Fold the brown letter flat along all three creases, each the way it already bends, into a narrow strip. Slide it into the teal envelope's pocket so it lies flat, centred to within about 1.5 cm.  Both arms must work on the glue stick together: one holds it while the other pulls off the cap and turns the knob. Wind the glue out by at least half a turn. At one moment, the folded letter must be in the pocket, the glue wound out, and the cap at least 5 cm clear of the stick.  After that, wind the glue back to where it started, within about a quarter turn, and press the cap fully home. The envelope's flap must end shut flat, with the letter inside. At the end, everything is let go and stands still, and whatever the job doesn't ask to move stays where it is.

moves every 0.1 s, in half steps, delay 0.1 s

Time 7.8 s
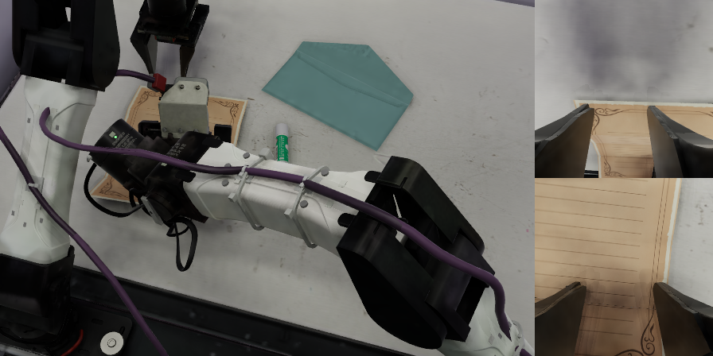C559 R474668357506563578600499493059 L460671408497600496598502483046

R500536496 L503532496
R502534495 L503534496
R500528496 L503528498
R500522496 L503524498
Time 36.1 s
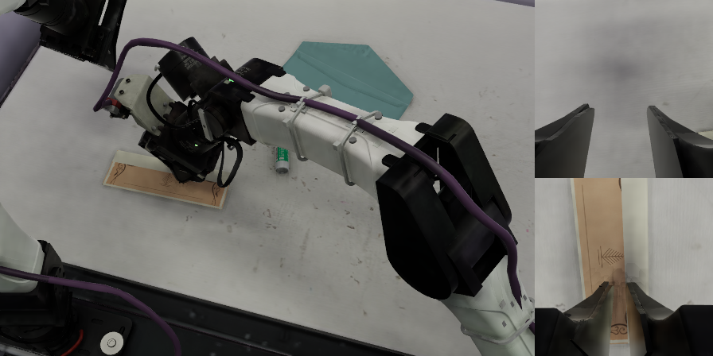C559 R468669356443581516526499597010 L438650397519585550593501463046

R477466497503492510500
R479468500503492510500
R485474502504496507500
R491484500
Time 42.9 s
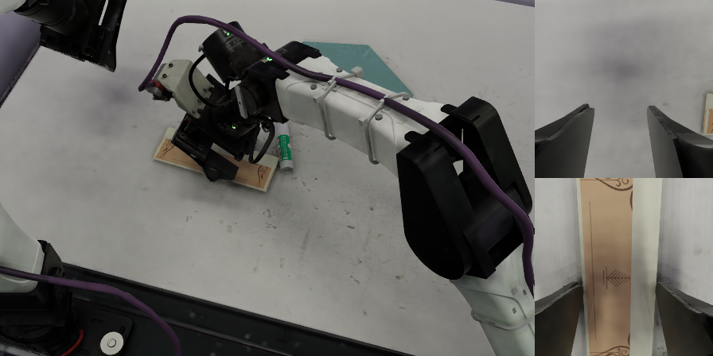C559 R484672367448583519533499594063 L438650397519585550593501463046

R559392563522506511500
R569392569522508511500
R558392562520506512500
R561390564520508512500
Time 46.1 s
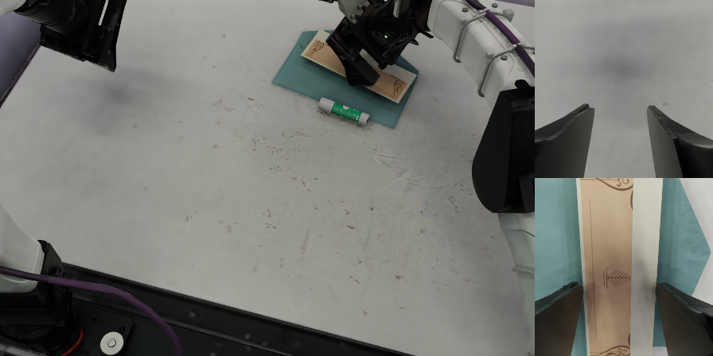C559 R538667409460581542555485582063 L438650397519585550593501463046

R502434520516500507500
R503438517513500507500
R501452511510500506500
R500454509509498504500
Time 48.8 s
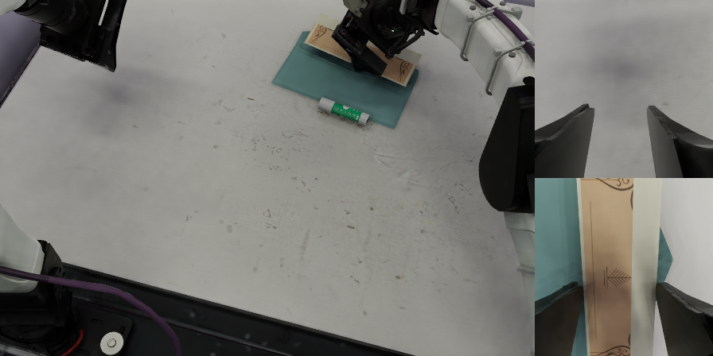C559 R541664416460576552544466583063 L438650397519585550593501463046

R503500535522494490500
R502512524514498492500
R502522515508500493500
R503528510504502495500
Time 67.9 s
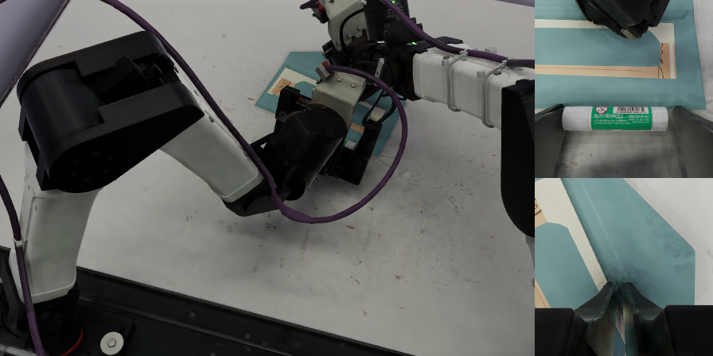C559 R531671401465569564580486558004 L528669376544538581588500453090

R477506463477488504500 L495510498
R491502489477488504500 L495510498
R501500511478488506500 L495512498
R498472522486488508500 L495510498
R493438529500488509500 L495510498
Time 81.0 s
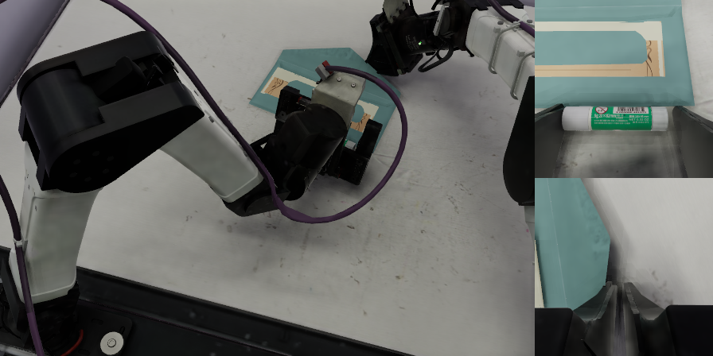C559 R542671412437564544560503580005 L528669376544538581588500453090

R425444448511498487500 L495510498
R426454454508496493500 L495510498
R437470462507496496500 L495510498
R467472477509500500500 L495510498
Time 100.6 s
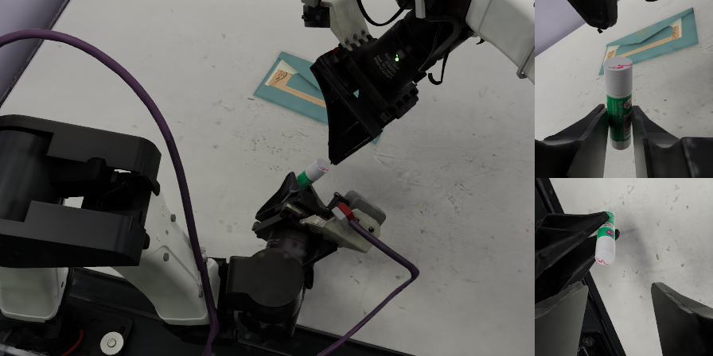C559 R522632343445583498555539574056 L513645339531500595581552473019

R478522480488500502500
R483518482488500502500
R487518482488500502500
R489516481488498502500
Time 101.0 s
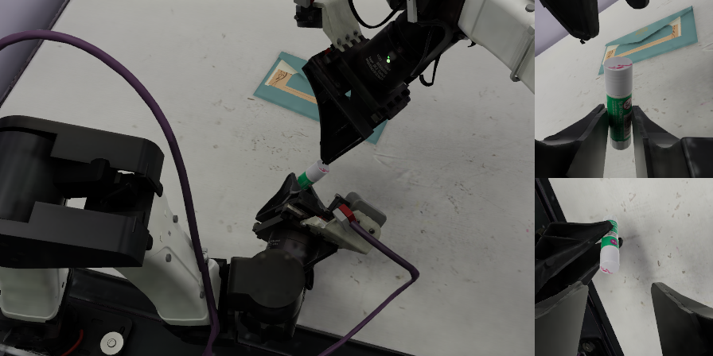C559 R520632343444583498555539574056 L513645339532500595581553473019

R490516478487498501500
R490516478487498501500
R493514479487498501500
R495510482489500501500
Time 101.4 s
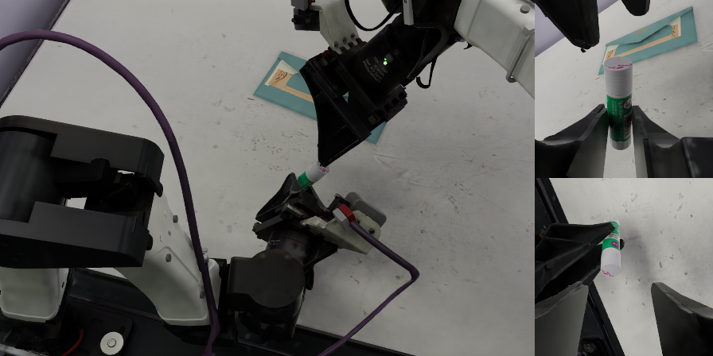C559 R519634342444583495554541573056 L513645339532500595581553473019

R499502489494500501500
R501498493
R503496496
R501496497
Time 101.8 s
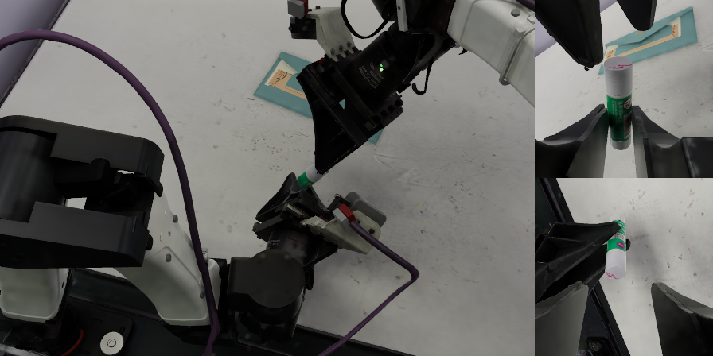C559 R519635341444582493554543572056 L513645339532500595581553473019

R502496499
hold
hold
R501496502
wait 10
R495504498
R488512495
R488514495
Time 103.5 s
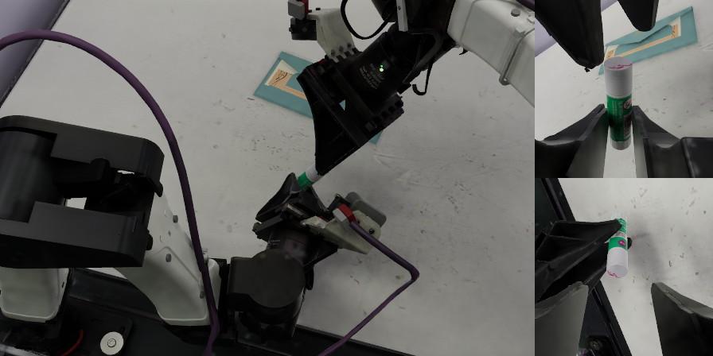C559 R519635340444582492554544572056 L513645339532500595581553473019

R486518496
R487516498
R488514502
R488514502
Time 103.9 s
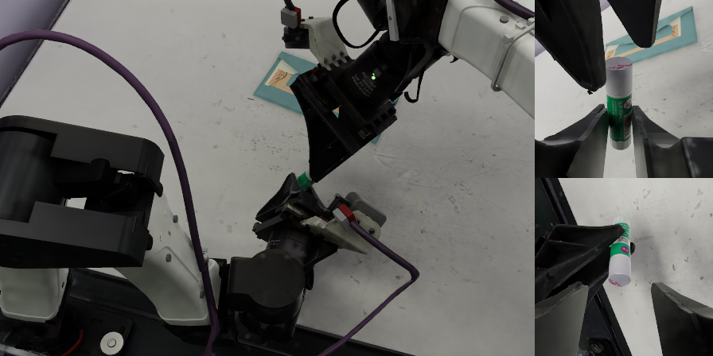C559 R517638339444582491554545571056 L513645339532500595581553473019

R488512502506502499500
R488516502
R489514501
R496508505
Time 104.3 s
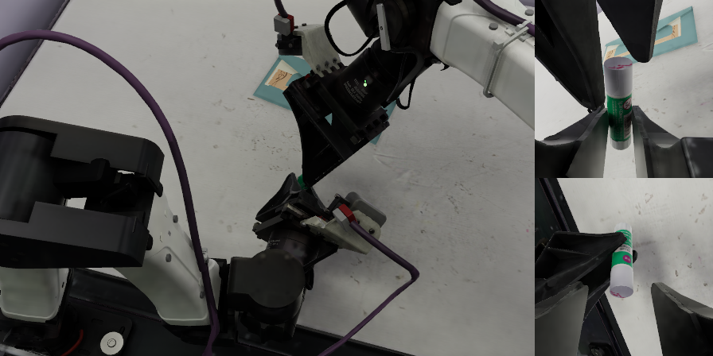C559 R515640339444582491554545571056 L513645339532500595581553473019

R499504507506502499500
R503504505506502499500
R503504505
R505504504
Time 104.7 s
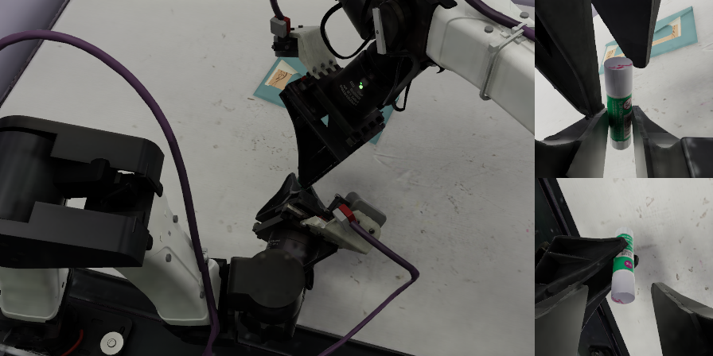C559 R515641339443582491554545571056 L513645339532500595581553473019

R503498505
R502496503
R501496502
hold
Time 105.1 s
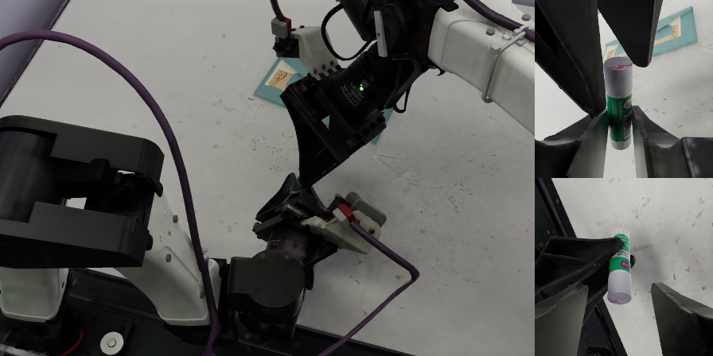C559 R515640340444582494554543572056 L513645339532500595581553473019

hold
hold
hold
R500502500497500499460
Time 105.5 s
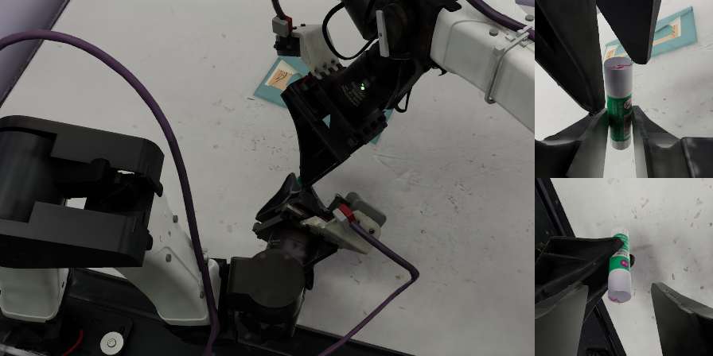C559 R515640340444583494555542572056 L513645339532500595581553473019

R499502498498498501460
R500502500498500501460
R499502498498500501481
R499502498497500499481
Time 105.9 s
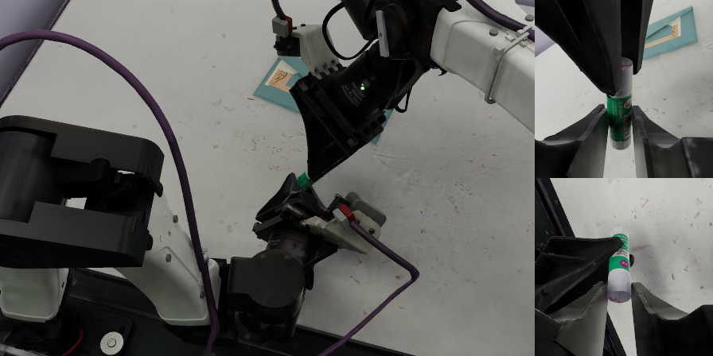C559 R515640340444583494555542572019 L513645339532500595581553473019

R499502498498498501481
R503496501496506500490 L490506503501496506490
R505490502493512499490 L481510504501494511490
R508486502489518501490 L473516506503490517490
R511480503488522502490 L466522505503488521490
R511476503488524502490 L457528508504486528490
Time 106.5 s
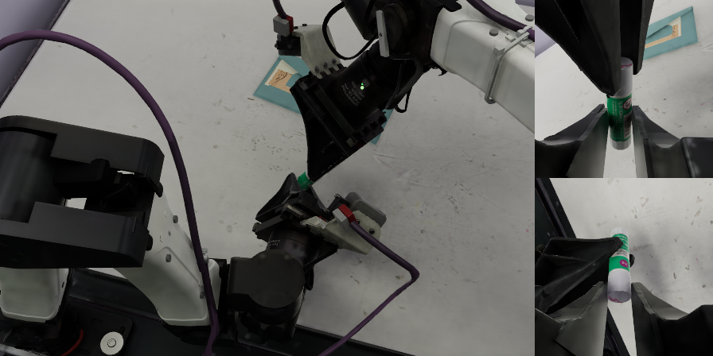C559 R515640340444583494557544569019 L513645339532500595581553473019

R514470504486526503490 L448534509504482532490
R516466505486528503490 L440540511504478537490
R519460505486530503490 L432548513504476544490
R522456506486530503490 L423554514504472548490
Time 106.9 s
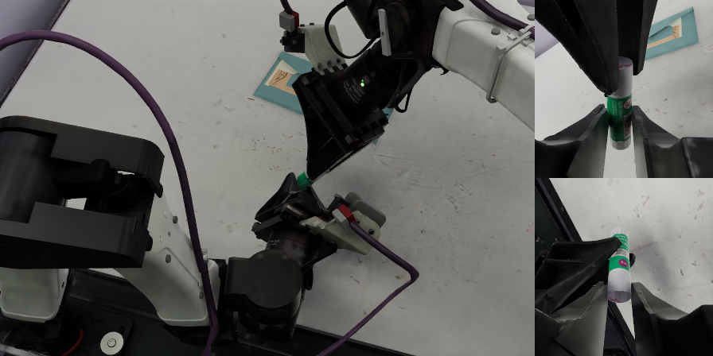C559 R515640340444583495563547562019 L513645339532499595581553474019

R525452507489530504490 L413558517506468552490
R525448509489532504490 L404564517507466558490
R528442509490532506490 L395570518507462562490
R534434508494528506490 L396570519507462562490
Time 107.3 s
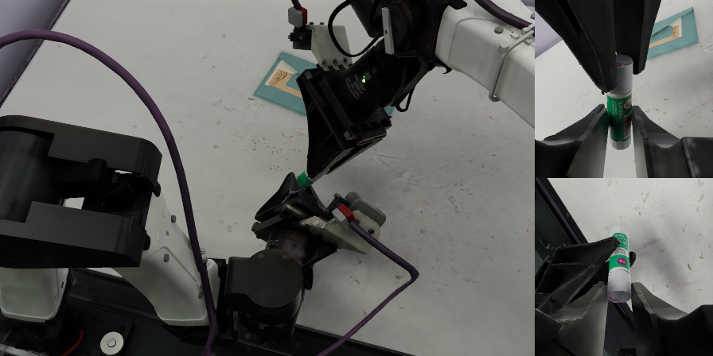C559 R516639340444583496569550552019 L513645339532500595581553473019

R539426508498522505490 L398568518507462562490
R545416507501516506490 L396566519507464562490
R550408507503514505490 L395566518508464564490
R570418490503512498490 L393564519508464564490
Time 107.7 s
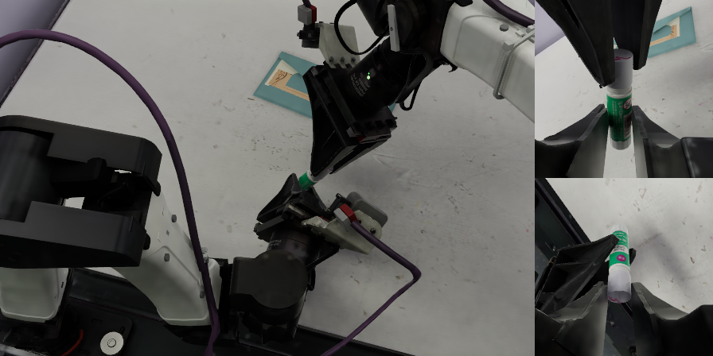C559 R519635340444583496573551546019 L510648340528502596577559476019

R587440472507508492490 L398562518509464561490
R589480446505502484490 L445526512506478531490
R567506451501496481490 L474506507503488510490
R567524456499496478490 L488500502502494503490
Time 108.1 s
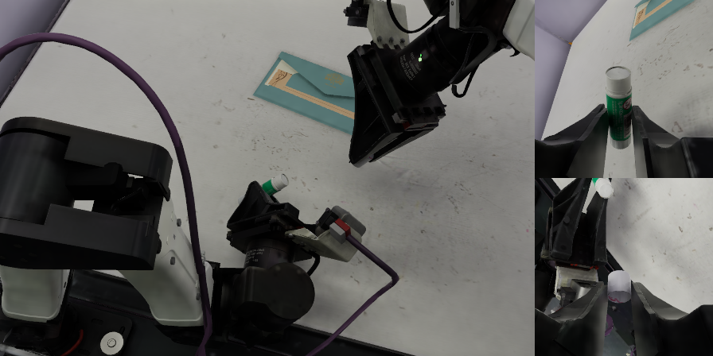C559 R529629335447585500576547544019 L501654342516503599565575487019

R571530463501496477490
R587536451500496472490
R573518466506496478490 L504500500
R573516466508496477490 L504500500
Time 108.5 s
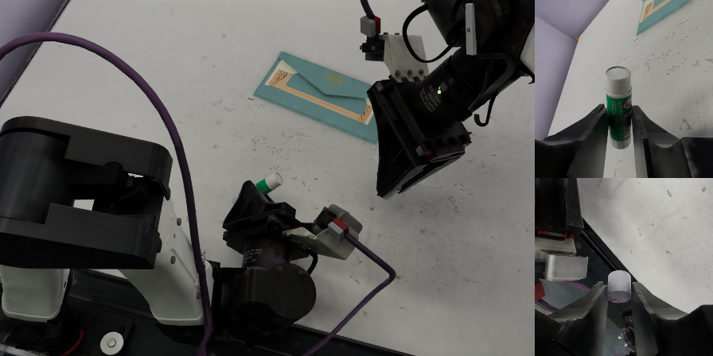C559 R538634328456590498580540545019 L500654342514503599565575489019

R574524465507494475490 L504500500
R581536457502496471490 L504500500
R585546459505496468490 L506498499
R582550463505494465490 L504498500
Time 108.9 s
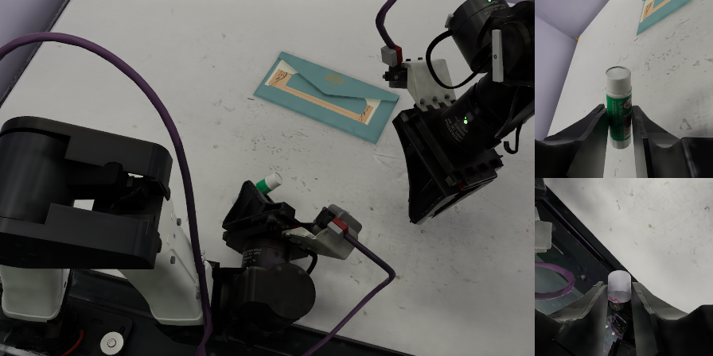C559 R547638321465594498583532547019 L500654342514503599565575489019

R569546472506494469490 L504500500
R559558487507494471490 L504500500
R550572495508496470490 L504500500
R546582497508496470490
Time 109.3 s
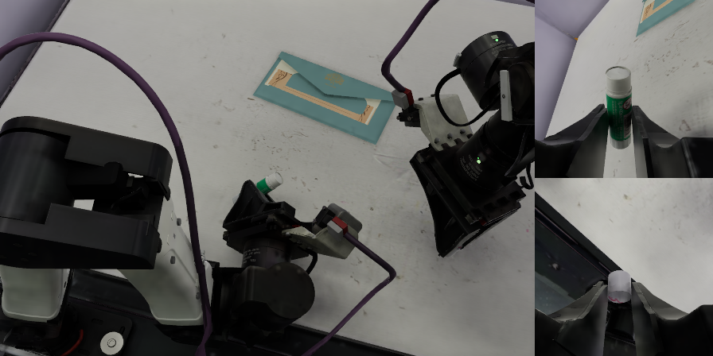C559 R554646315478597497585521549019 L500654342514503599566574489019

R536588503509496467490
R522584515510494469490
R512578521511494471490
R510560522508498477490
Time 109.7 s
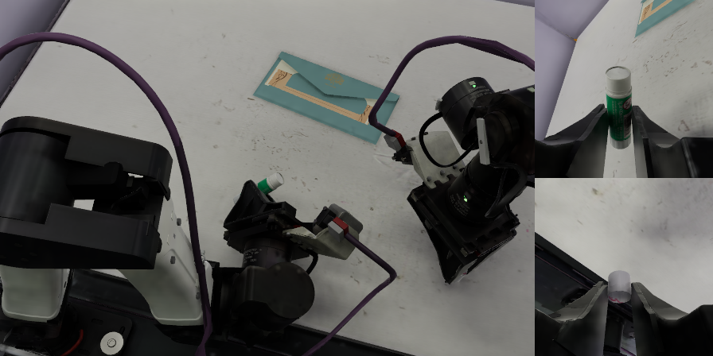C559 R558658314490599498585509552019 L500654342515503599565575488019

R513556518505502481490
R512550514506504485490
R512548509504502486490
R510546506500502488490
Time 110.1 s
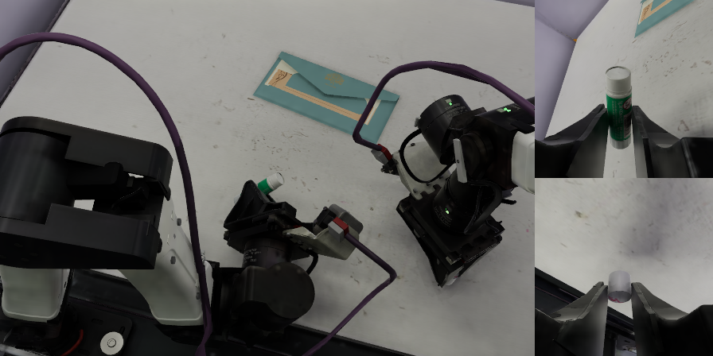C559 R558665315495600500585504552019 L500654342515503599565575488019

R508540507500502488490
R508532507500502491490
R509530504500502491490
R510528501500500491490
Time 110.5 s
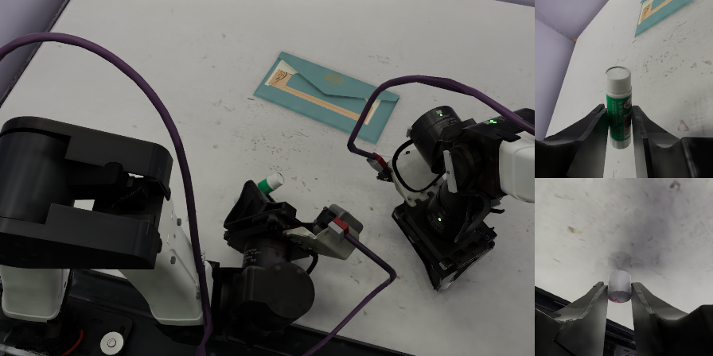C559 R558669316497600501585502552019 L500654342515503599565575488019

R511532499498502492490
R511532499498500492490
R509526500498502492490
R509520500498502492490
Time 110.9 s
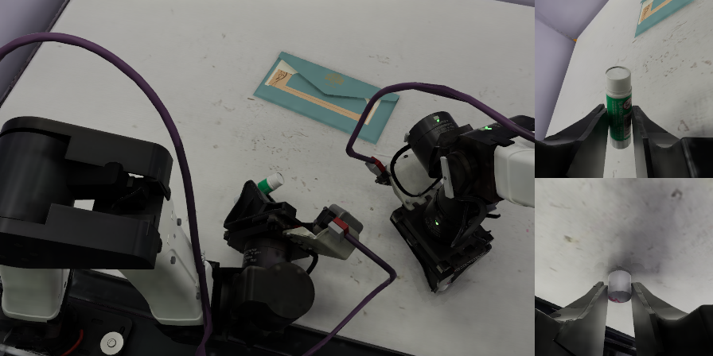C559 R558671316497600501585502552019 L500654342515503599565575488019

R509514500498502492490
R511512499498500492490
R511512496498500492490
R511512496496500493490
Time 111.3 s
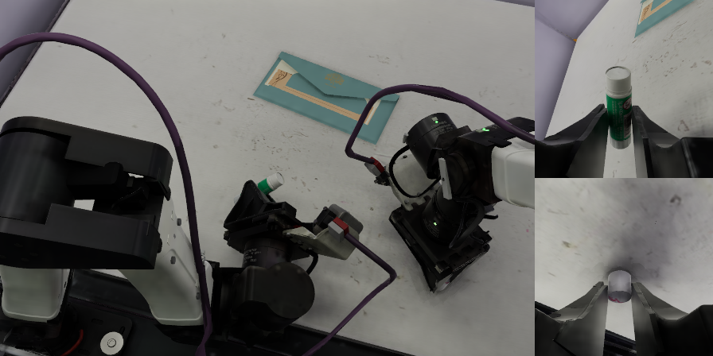C559 R558672316498600501585501552019 L500654342515503599565575488019

R507508496
R505504497
R505504497
R505504497
R505504497
R505502497498500497540 L506502506496502484490
R505498497498500497540 L511504515491506468490
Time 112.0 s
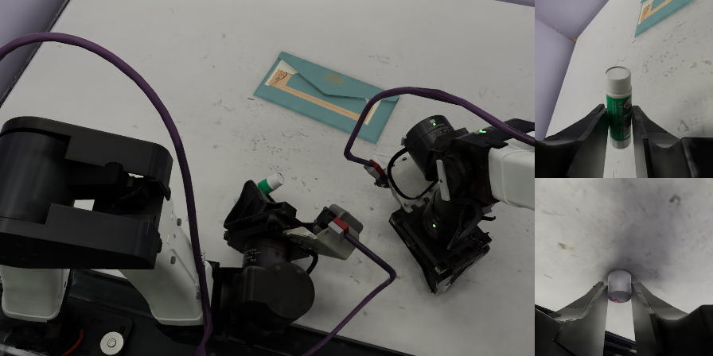C559 R558672316499600501585500552021 L500654342515503599566574488019

R505482497498500497540 L516506521486508455490
R503466498499500498509 L520506523483510445490
R502448499500500500505 L522502522482510439490
R499434503 L521498520483512436490
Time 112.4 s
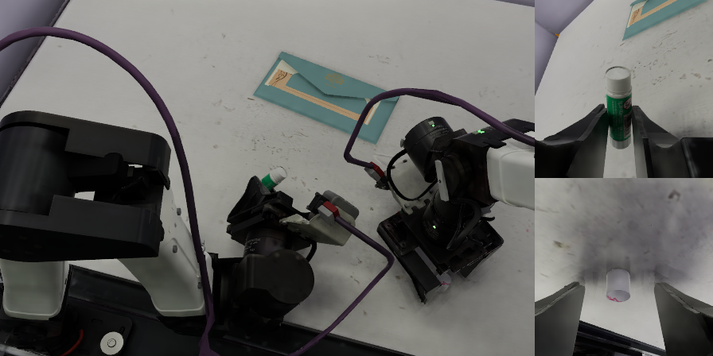C559 R559671315501600499585500552063 L502656346518506598580558482019

R498424508515488498500 L521496518481512437490
R498422508525476495500 L522496515480512436490
R500422504534466490500 L524490514480512431490
R501424506537460488500 L524490514480512431490
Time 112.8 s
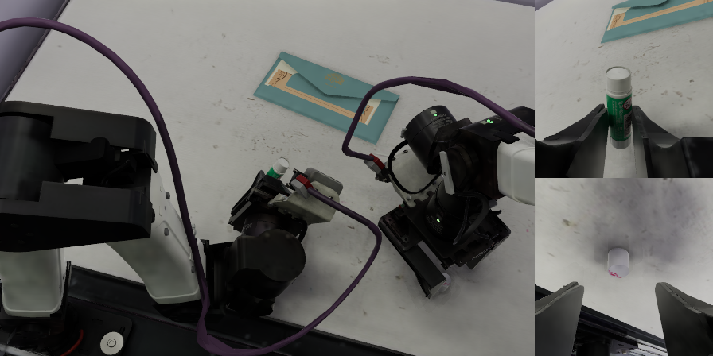C559 R558662316503599510580492560063 L504657349523509597591534475019

R505430509538458486500 L523490512479512434490
R508438507536458482500 L525486511478512432490
R504446507535458480500 L527480508479512429490
R498448513535458480500 L526478506479510429490
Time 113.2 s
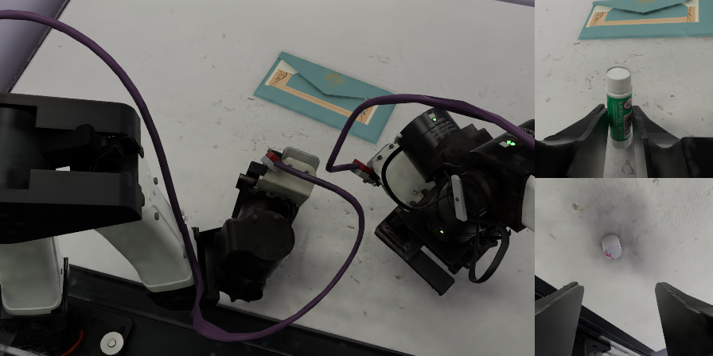C559 R557654316505596528565476572063 L506657352529512595595508470019

R490452519538458481500 L525478504477510430490
R484456525540458485500 L524476505477510430490
R482462529542458485500 L524470505477510430490
R479462532545458486500 L523468503477510430490
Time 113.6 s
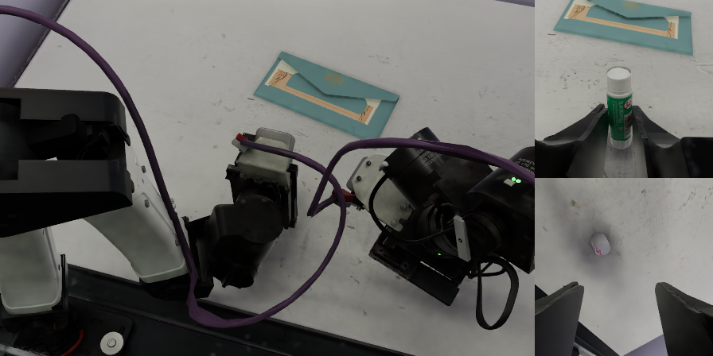C559 R554650316505590543546460579063 L508657354534514593593480469019

R474462535545458486500 L522468502475510431490
R469460538546458488500 L521464500475510431490
R463460544547458490500 L521462500475510431490
R461460545549458489500 L520462498475510431490
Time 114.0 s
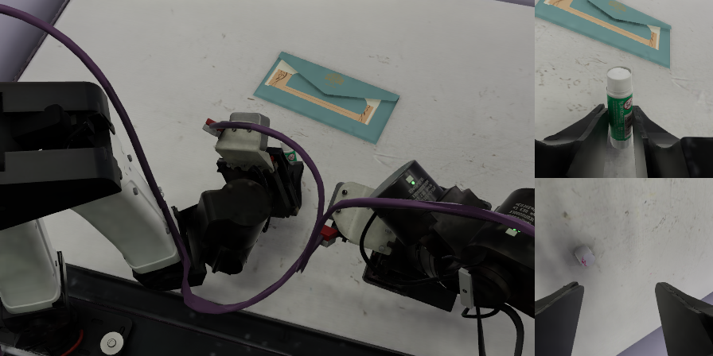C559 R550649319500582558525444579063 L509656356540516590584454471019

R455458546550458490500 L517462497475510431490
R450454546550458490500 L517458497475510431490
R449452547551458492500 L514452497475510431490
R446450546551458492500 L514448497475510431490
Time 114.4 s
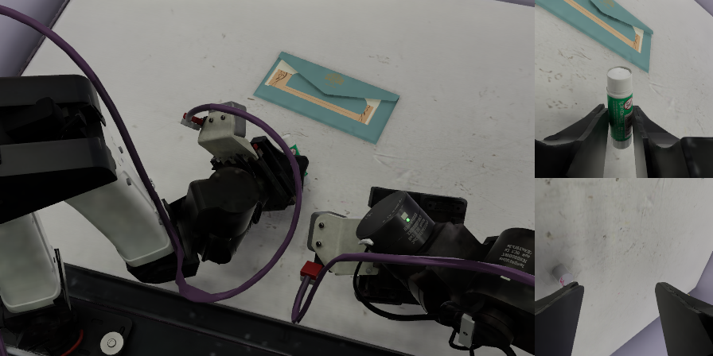C559 R545648322493572569506432573063 L510656357544517588572434477019

R445448545552458494500 L511448496475510431490
R442444544552458494500 L510448494473510432490
R440442545550458495500 L509448492473512432490
R439438543551456497500 L508444493473512432490
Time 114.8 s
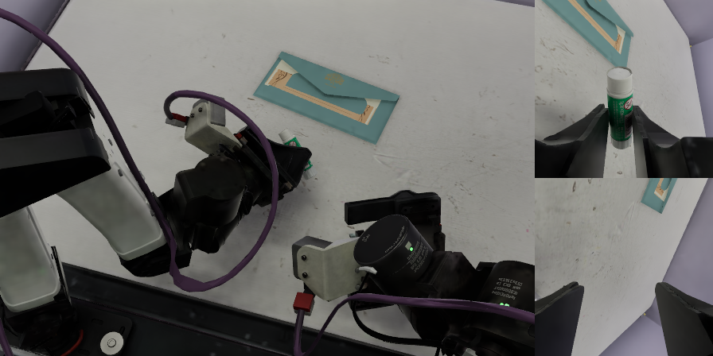C559 R539647326482561577487421559063 L510654358550517585553416486019

R438436541551456497500 L505442493473512432490
R438438537551454497500 L504440491473510432490
R435438536550452499500 L503438489472512433490
R436440534550450499500 L501438490472512433490
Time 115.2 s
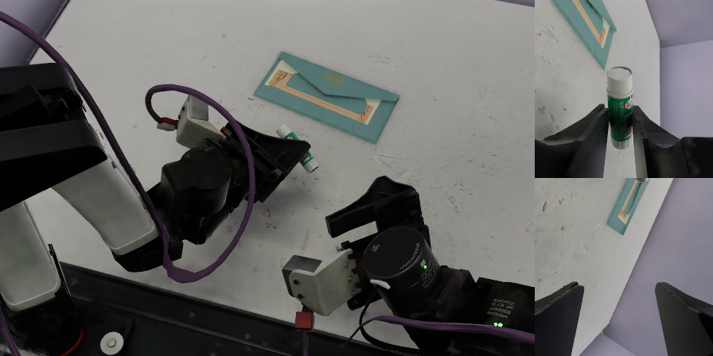C559 R533645329469548582471413540063 L510652359555517582531405499019

R438442533549450498500 L498436492472512433490
R442442532549450498500 L497438490472512433490
R437440535542458502500 L498440488475512439490
R435438536536466507500 L497442486478512444490
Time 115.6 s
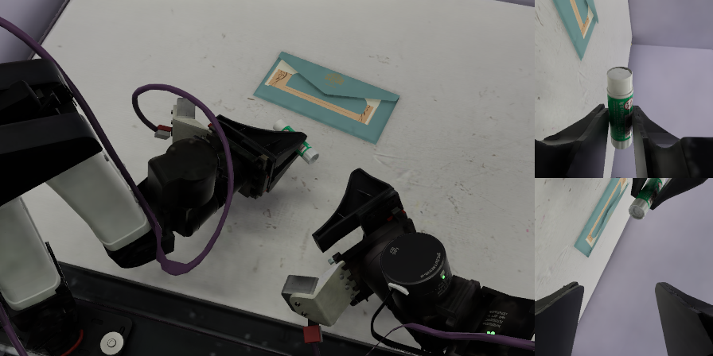C559 R528645333455538581459411519063 L509649359560516578507401514019

R436438534530474508500 L498446488482510452490
R446438530525482511500 L498452488487508461490
R456434532522488515500 L499456489494508469490
R461430533521492518500 L499458489498506476490
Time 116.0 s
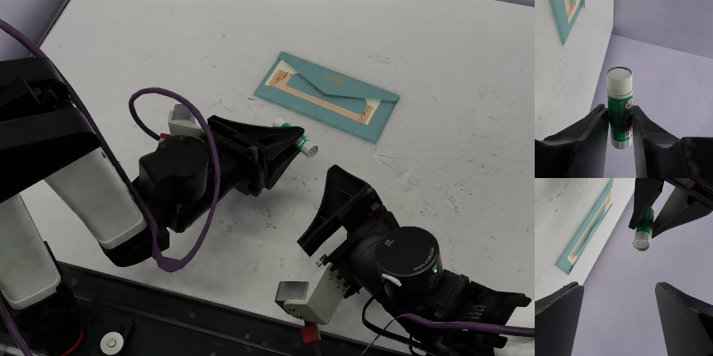C559 R522646335449536578454412511063 L509647359564514575494403524019

R467436535519494517500 L497462490503504480490
R470442533516496516500 L497466490505504484490
R471444535515496515500 L497466490506504485490
R471444535515496515500 L498468492505504488490
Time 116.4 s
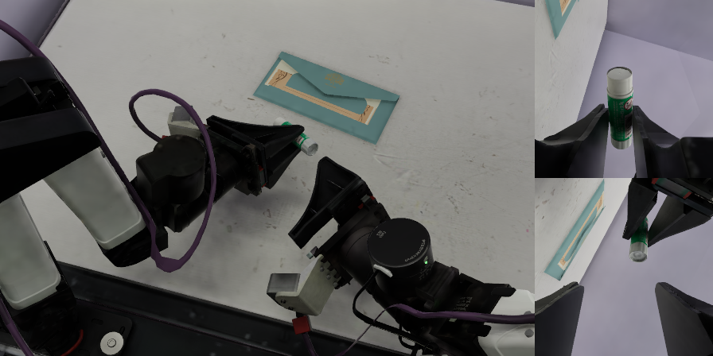C559 R520645338449534579455411509063 L509646358565512575490404525019

R475444530515496515500 L500474496504502491490
R479444523515496515500 L499480498503500494490
R481444520513496515500 L498492501
R483444519513496515500
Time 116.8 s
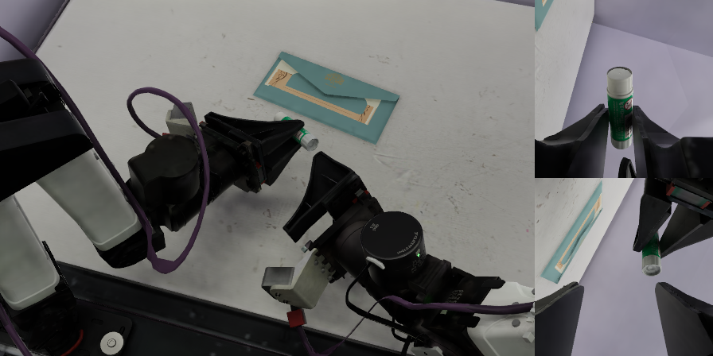C559 R519645339448534579455411509063 L509642358567507574485404523019

R483444519513496515500 L498506501
R483444519513496515500 L500506500
R485450515512496514500 L500506500
R489466509509498509500 L498504501
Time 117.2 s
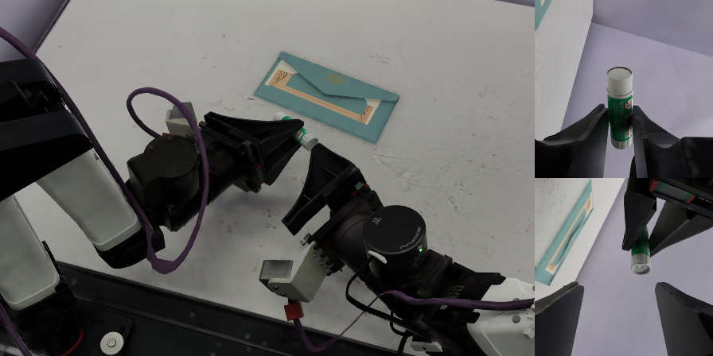C559 R517640341446528579460409505063 L509642358567507574485404523019

R495484503505498504500 L500506500
R500494500 L500506500
L500504500
L500504500
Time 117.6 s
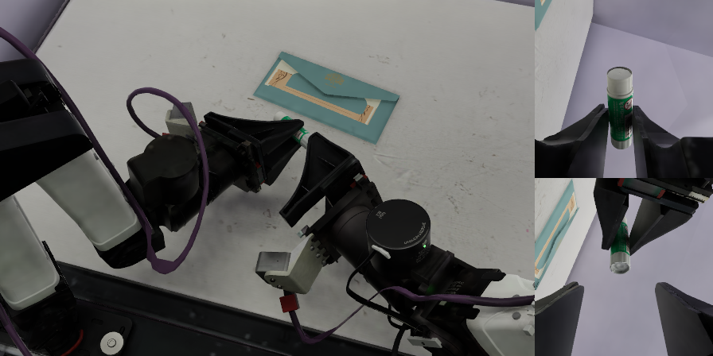C559 R516638342445525579461408502063 L509642358567507574485404523019

L500504500
L500504500
L500504500
hold
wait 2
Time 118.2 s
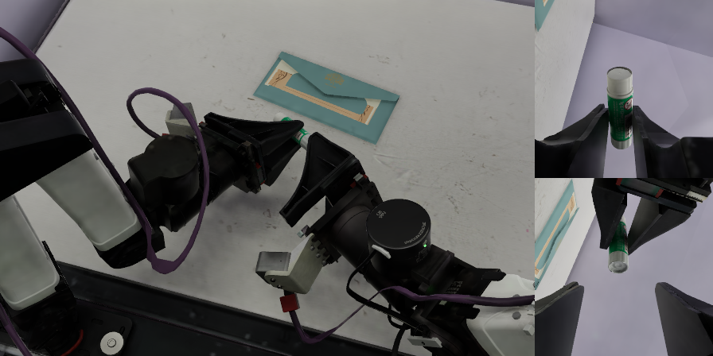C559 R516638342445525579461408502063 L509643358567508574486404523019

hold
hold
hold
hold
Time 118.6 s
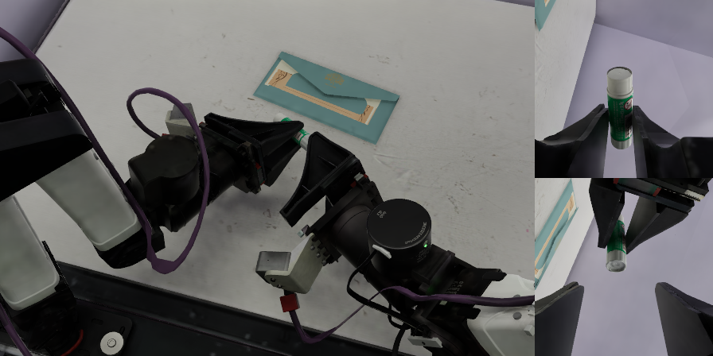C559 R516638342445525579462408502063 L509643358567508574486404523019

R499504498
R500506500
R500504500
hold
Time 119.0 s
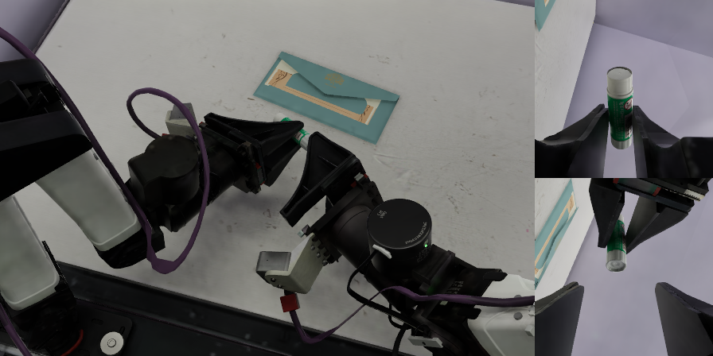C559 R516638342445525579461408502063 L509643358567508574486404523019

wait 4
R499504510500496500500
R496508518499492498500
R495508519499492498500
R487508519501492497500
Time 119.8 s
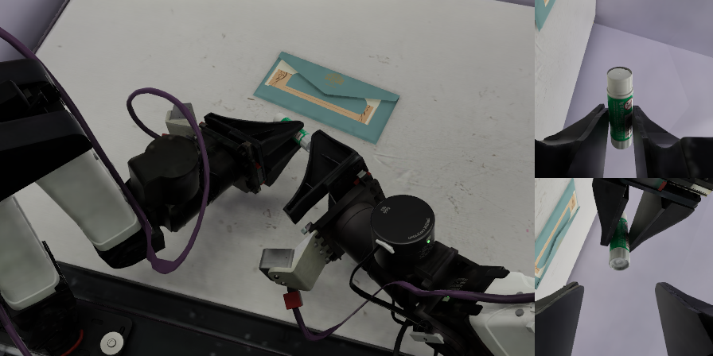C559 R518639344444527579461408503063 L509643358567508574486404523019

R478506514502492499500
R478502514503494501500
R480500518
R480496518
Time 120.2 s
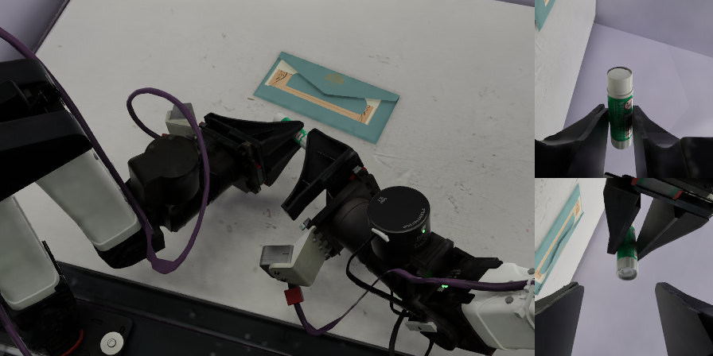C559 R516641345443528577459409503063 L509643358567508574486404523019

R481494520
R484494516
R489494513
R491494509
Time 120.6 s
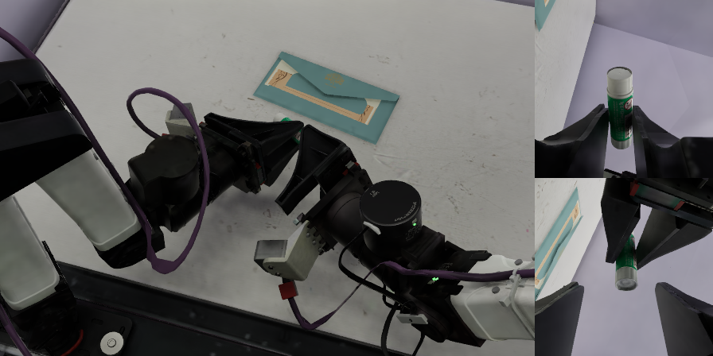C559 R514641347443528577460409503063 L509643358567508574486404523019

R492494507
R492494507
R492494507
R493494504
